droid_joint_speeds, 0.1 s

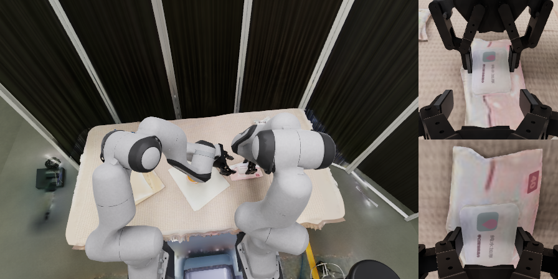R joints -31 11 24 -153 27 158 10, 392 -272 32, -2 25 -97, -100 -2 1, 55. L joints -4 33 -39 -126 -98 159 105, 398 -197 59, -1 -77 -64, -100 0 1, 73. Camera -193 -41 1203, 56 -3 -83, -10 -99 -3

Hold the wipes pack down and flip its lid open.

[0.00, 0.06, -0.01, 0.02, -0.01, 0.05, -0.01, 0.82, -0.02, 0.00, 0.01, 0.00, 0.00, -0.01, -0.01, 0.14]
